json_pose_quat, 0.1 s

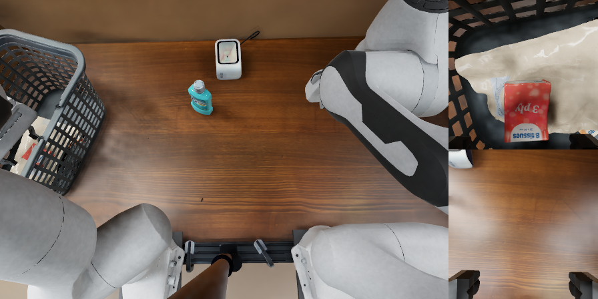R 323 -242 321, -3 0 -100, 2 -100 -1, 78. L 291 610 143, -21 -20 -96, 90 -41 -12, 77. Camera 23 29 896, 32 1 -95, -2 -100 -1
{"right": {"position": [0.323, -0.242, 0.321], "rotation": [0.003, -1.000, -0.008, 0.014], "gripper": 0.078}, "left": {"position": [0.291, 0.610, 0.143], "rotation": [0.025, 0.828, 0.541, -0.144], "gripper": 0.077}}

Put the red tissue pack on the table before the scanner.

{"left": {"position": [0.287, 0.606, 0.120], "rotation": [0.013, 0.842, 0.516, -0.156], "gripper": 0.078}}
